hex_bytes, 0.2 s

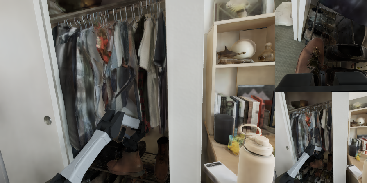R -90 568 834, -59 71 37, 18 -33 93, 6. Camera 492, -1 18 98, 100 6 0

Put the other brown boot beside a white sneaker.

79D7ED7D976A88C835FFF
